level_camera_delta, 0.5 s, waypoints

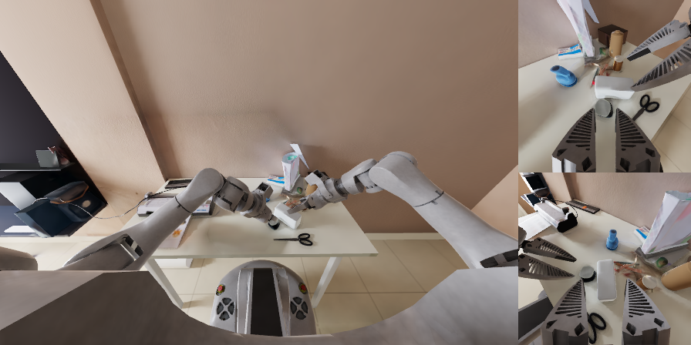R 176 483 508, -44 78 44, 71 0 71, 96. L 55 519 476, 39 79 47, 77 0 -63, 48. Base. Camera 614, 0 51 86, 100 0 0

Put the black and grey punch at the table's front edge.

R501501501500500500501 L504507505500502499538 B500500500
